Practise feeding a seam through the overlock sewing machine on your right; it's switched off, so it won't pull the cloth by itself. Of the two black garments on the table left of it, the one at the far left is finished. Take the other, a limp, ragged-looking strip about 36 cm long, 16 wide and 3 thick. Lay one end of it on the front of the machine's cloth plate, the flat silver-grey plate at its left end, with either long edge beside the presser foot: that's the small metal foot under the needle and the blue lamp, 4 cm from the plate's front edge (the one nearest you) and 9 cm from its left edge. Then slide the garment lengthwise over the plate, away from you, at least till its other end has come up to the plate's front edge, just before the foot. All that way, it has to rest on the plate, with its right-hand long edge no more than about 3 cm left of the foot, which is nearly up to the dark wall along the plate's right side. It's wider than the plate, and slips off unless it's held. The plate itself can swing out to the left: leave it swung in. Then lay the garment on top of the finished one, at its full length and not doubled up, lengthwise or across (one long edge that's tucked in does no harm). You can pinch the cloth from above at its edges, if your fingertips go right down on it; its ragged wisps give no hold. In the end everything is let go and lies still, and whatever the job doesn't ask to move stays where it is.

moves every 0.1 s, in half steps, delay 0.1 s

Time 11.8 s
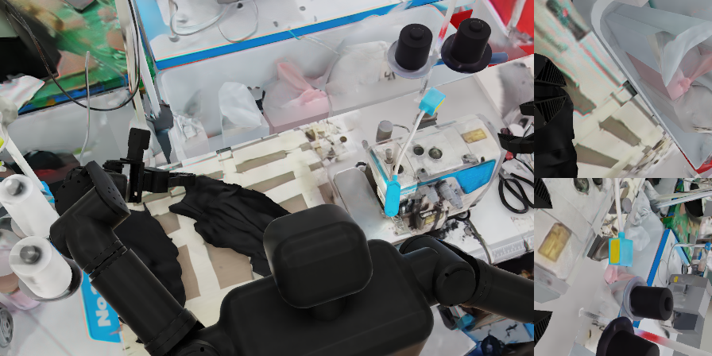C559 R626756439438557553565500576094e646772346 L450824443567563539574452453010e420721360

L511436473497488492492e500436466
L518408462497484490492e502412447
L526394449495482489492e506400431
L533394436494480487492e509400418
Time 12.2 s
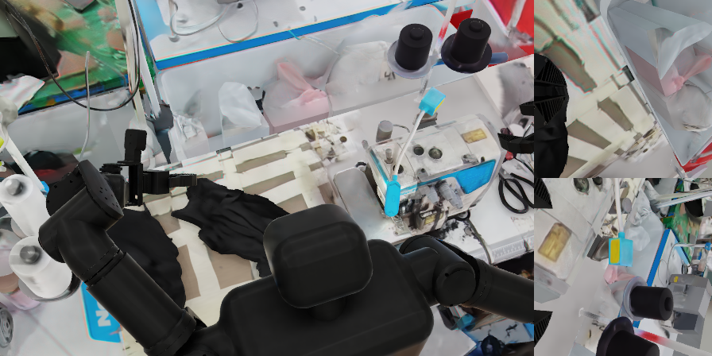C559 R626756439438557553565500576094e646772346 L453812436566562543575446462009e420710353

L538402429494482487492e512410412
L538416431495484489492e512426416
L534434444497486490492e512444428
L524458463499492492492e509466453
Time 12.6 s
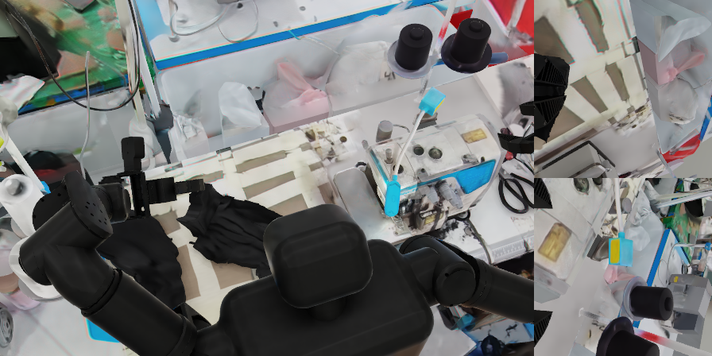C559 R626756439438557553565500576094e646772346 L460795422566558548574438475009e422694338

L511480487e504486479
L502490502
L500492504
L500492504
